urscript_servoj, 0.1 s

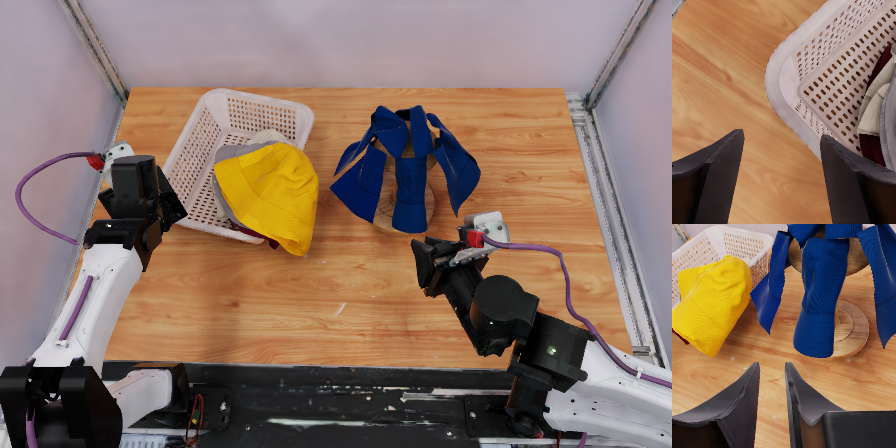R joints 66 38 33 -1 43 14, 208 -114 261, 92 38 -9, 36 -91 -17, 19. L joints 1 65 49 -25 -21 -23, 316 362 161, 68 37 -63, 53 -85 7, 58. Camera -161 -6 962, 50 3 -87, 3 -100 -2
servoj([1.1472, 0.6616, 0.5790, -0.0222, 0.7546, 0.2410]) # right
rq_move(198) # right
servoj([0.0169, 1.1424, 0.8512, -0.4411, -0.3740, -0.3947]) # left
rq_move(85) # left

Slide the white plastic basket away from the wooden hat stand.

rq_move(196) # right
servoj([0.0412, 1.1948, 0.8617, -0.3900, -0.3842, -0.3433]) # left
rq_move(83) # left
